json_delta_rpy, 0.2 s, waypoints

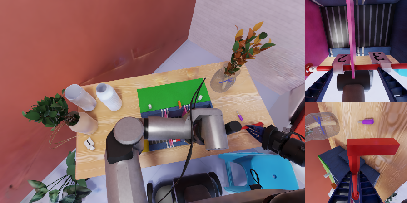R 258 -320 146, 69 30 -66, -70 1 -72, 12. L 262 -41 158, 3 0 -100, -2 -100 0, 95. Camera 199 138 895, 37 -2 -93, -19 -98 -5

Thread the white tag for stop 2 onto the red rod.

{"right": {"position": {"x": 0.1, "y": 15.2, "z": 0.7}, "rotation": {"roll": 0.6, "pitch": -1.0, "yaw": -0.1}, "grip": 0.00}, "left": {"position": {"x": -0.1, "y": 0.1, "z": -0.1}, "grip": 0.94}}
